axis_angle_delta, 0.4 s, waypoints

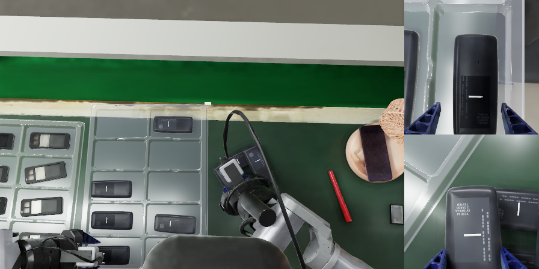R 280 -85 58, 43 31 -85, 59 -81 0, 47. L 93 254 42, 2 -53 -84, -100 -4 0, 57. Camera 154 -9 1125, 23 1 -97, 2 -100 0

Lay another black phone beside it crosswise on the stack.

right position: 0.2 -1.3 0.2; rotation: 0.10 -0.07 -0.99 5.1; gripper: 3.6
left position: 0.0 0.0 0.0
